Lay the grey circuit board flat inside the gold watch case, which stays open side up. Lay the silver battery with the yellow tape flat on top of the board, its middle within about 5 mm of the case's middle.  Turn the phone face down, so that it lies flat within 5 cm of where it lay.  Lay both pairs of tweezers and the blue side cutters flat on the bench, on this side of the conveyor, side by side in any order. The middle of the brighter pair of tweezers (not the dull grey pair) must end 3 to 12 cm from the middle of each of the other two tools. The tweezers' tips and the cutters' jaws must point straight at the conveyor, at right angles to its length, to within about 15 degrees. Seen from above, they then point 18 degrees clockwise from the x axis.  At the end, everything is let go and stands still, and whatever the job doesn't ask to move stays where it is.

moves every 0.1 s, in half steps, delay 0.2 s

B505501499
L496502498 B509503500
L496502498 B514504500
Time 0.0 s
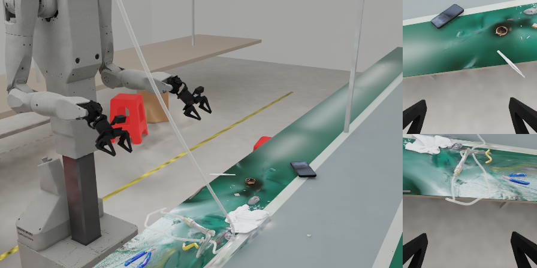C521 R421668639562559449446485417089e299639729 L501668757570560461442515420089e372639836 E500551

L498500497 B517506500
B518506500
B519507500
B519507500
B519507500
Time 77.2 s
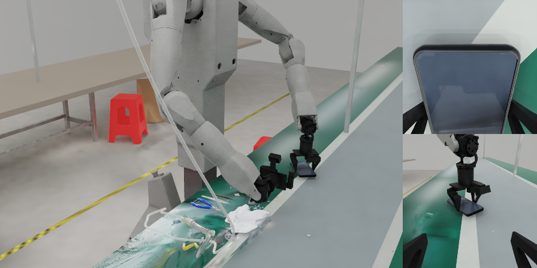C521 R579691652553500584584500447090e472624641 L614722715500600499400500492082e604598800 E500551

L509418496497500499490
L515400490493502497490
L510390479483506497490
L507390474476508497490
L498402465464512497490
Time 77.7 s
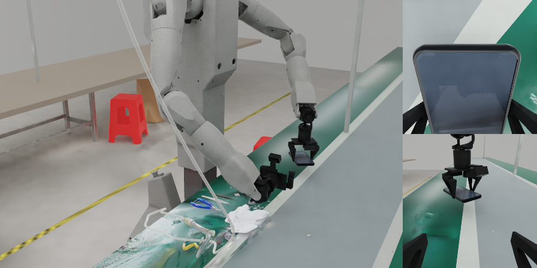C521 R579691652553500584584500447090e472624641 L611705715498600497400498494082e607592807 E500551

L493414457457518497490
Re502508511 L484438451447522500490
Re502510511 L481456443439524502490
R501506504 L477478441435524507490
R498508508 L472492437433526511490e467540520
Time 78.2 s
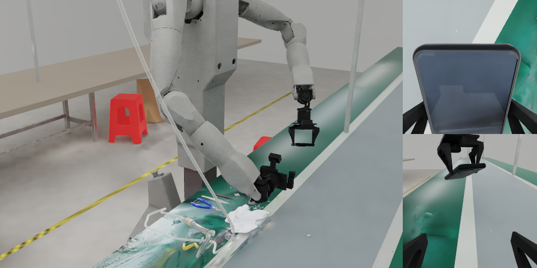C521 R579690651554500584584499446090e472624641 L608684703495591460400499509082e609583819 E500551

R499504503 L466502436431528515490e461560500
L454504428422532521490e462574475
R502504503 L446506428421534526490e464582450
R506504508 L450502425424534530490e463592426
R517502525 L458498427430530528490e463592412
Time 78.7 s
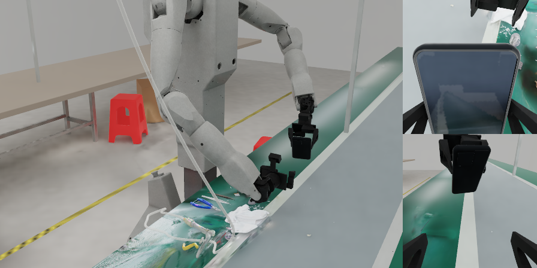C521 R579691652554500584584500446090e472624642 L602682690474557422405499531082e603589820 E500551

R526500538 L466494429437524528490e460588401
R532496548 L471496440452518522490e461576410
R532498555 L477498451463514517490e460564423
R530498548e513516530 L485500467479508512490
R524500539e513516530 L490500478487504506490
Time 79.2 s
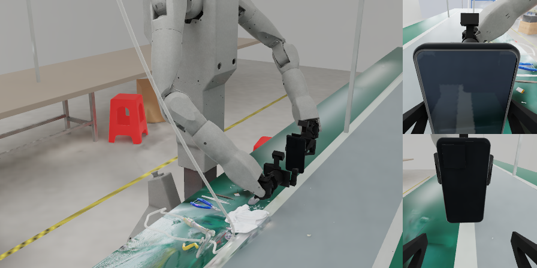C521 R584690659554500584584500446090e473625644 L594682677449509415414499551082e596606804 E500551

R514500524 L502496489494500502490
R506502513 L511492491
R501502502 L508492494e489510502
L506492494e491512501
L501496494
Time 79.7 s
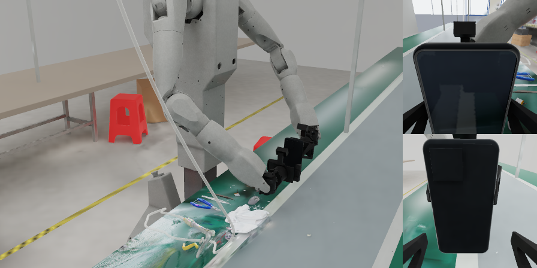C521 R588690666554499584584500446090e475627648 L591682674446502416416499554082e592611798 E500551

R502504499 L494502499
R502504499 L504496495
L510492493
L504496495
hold
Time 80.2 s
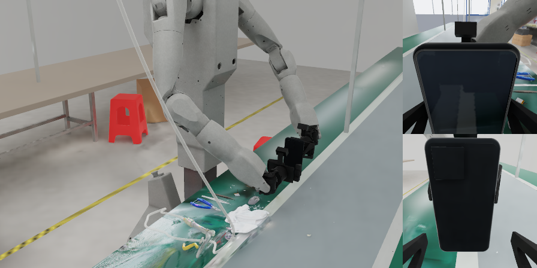C521 R588690666554499584584500446090e475627649 L592682674446501416416499554082e591612799 E500551

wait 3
L500504500
L500504500
R499504503 L501504502
R501504504497498499500 L500504500
R503504512 L500504500
R508502519 L501504502
R512502525498500501500 L500504500
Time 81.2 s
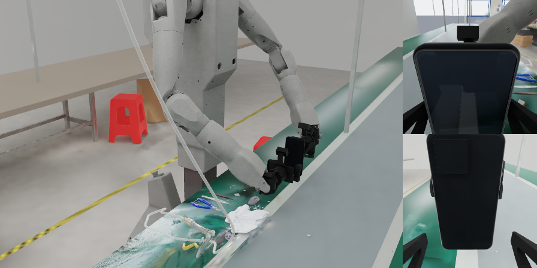C521 R588690666554500584584499446090e475627649 L592681674447501415415500553082e591612798 E500551

R515504529 L500504500
R511502527 L501504502
R508504523 L500504500
R504502514 L500504500
R501502509 L501504502
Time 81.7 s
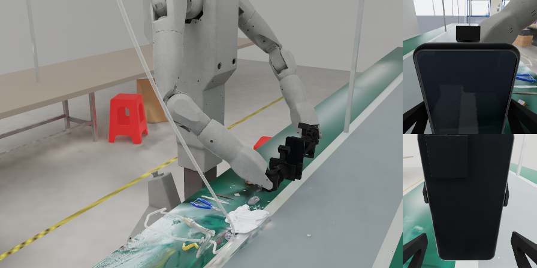C521 R591690671554502584584499446090e476627650 L592681674447501415415500553082e591612799 E500551

R499502506e499508513
R498504504e499508513 L500504500
R500504507 L500504500
R499504506 L500504500
L500504500
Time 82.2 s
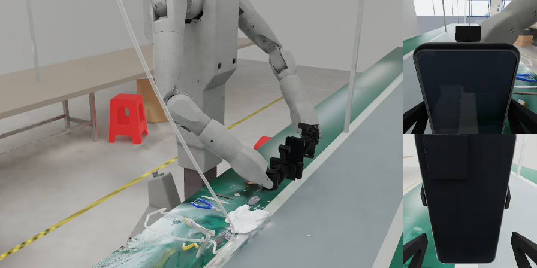C521 R591690672554502584584499446090e476628651 L592681674447501415415500553082e591612799 E500551

hold
hold
hold
R500504500 L500504500
hold
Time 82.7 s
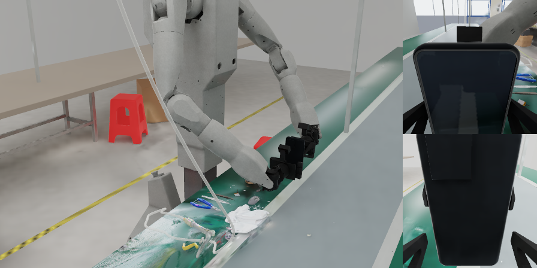C521 R591690672553502585585499447090e476628652 L592681674447501415415500553082e591612799 E500551

hold
R500504500
R500504500
R499504498
R501504502
R502504503
R505504511
R508504516
R511504519
R511502519498498501500
R509504513
R506502508
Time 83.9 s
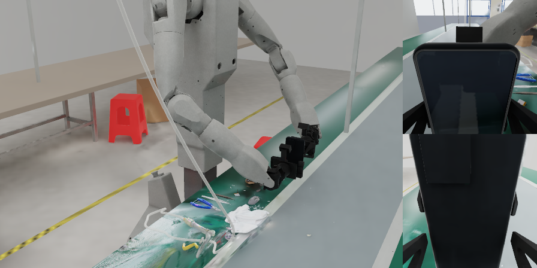C521 R593691675553502584584499447090e477629653 L592681674447501415415500553082e591612798 E500551

R504502502499500498476
R503504501500500500476
R501504502500500500485
R501502502500500500485e501506509
R501502502500500500485
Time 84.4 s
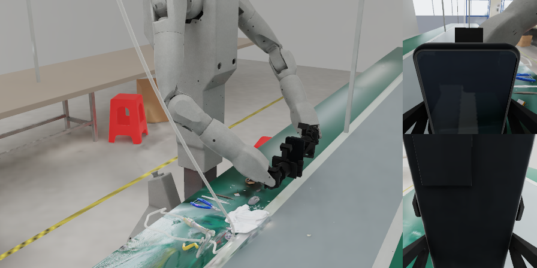C521 R593691676553502585585499447082e477629654 L592681674446501416416500554082e591612798 E500551

R501504504
L498504501
L498504501
L498504501
L500504500
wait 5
L500502500500500500514
L500502500500500500509
